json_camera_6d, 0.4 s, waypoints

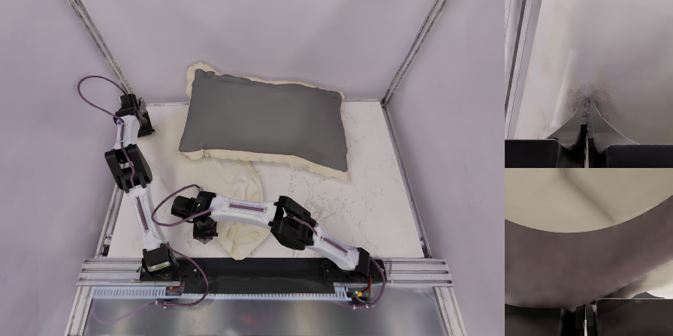R -164 247 943, -13 44 89, 99 6 12, 0. L -457 -147 1201, -12 0 99, 95 -28 11, 0. Camera 977, -4 -49 -87
{"right": {"position": [-0.164, 0.247, 0.943], "rotation": [-0.004, -0.894, 0.447, 0.991, 0.055, 0.119], "gripper": 0.000}, "left": {"position": [-0.457, -0.147, 1.201], "rotation": [-0.274, -0.961, -0.031, 0.955, -0.276, 0.112], "gripper": 0.000}}

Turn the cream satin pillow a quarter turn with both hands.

{"right": {"position": [-0.107, 0.254, 0.932], "rotation": [-0.009, -0.883, 0.470, 0.999, 0.017, 0.051], "gripper": 0.000}, "left": {"position": [-0.430, -0.086, 1.153], "rotation": [-0.341, -0.917, 0.208, 0.939, -0.322, 0.121], "gripper": 0.000}}
